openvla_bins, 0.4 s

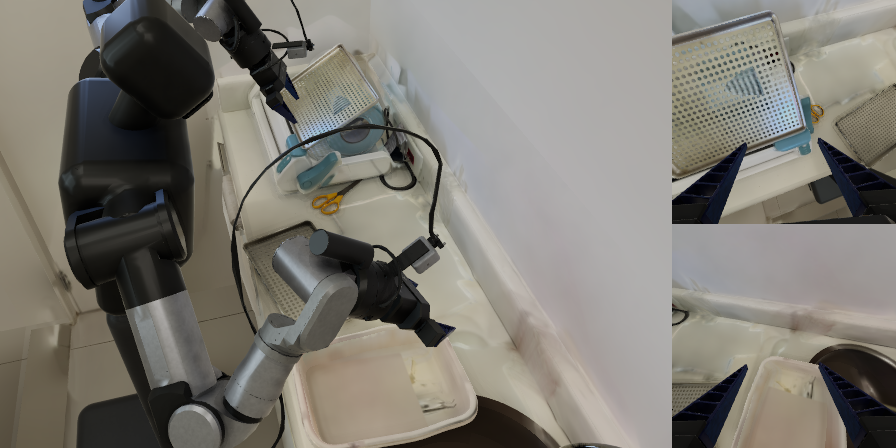R 161 137 1003, 69 16 70, 49 61 -62, 103. L -97 -277 1430, 56 60 57, 0 68 -73, 103. Camera 997, 0 -72 -69

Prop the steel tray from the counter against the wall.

112 116 157 112 108 115 118 128 128 128 128 128 128 255
